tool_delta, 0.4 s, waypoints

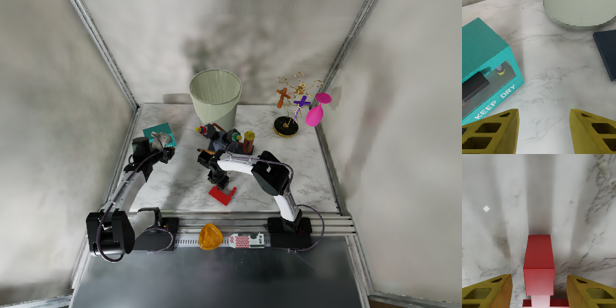R -43 937 372, -4 100 -6, 81 0 -58, 39. L -282 789 503, 26 56 79, 94 5 -34, 36. Camera 952, 2 86 51, 100 -2 0

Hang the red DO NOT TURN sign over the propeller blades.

R496502503500499499501 L518527478469507516499
